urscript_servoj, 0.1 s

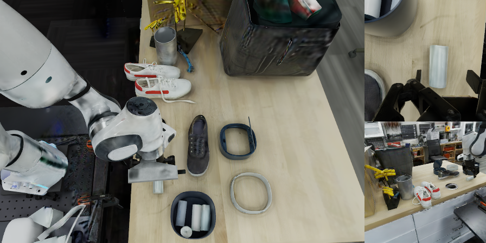R joints 32 10 -36 -155 -28 160 -70, 393 -59 44, -1 -26 -96, -100 -3 2, 79. Camera 481 -261 845, 2 46 -89, 100 -6 -1
servoj([0.5499, 0.1726, -0.6198, -2.7057, -0.4939, 2.8005, -1.2209])
rq_move(26)

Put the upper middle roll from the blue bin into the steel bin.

servoj([0.7393, 0.2191, -0.6968, -2.6516, -0.7694, 2.6634, -0.8395])
rq_move(27)
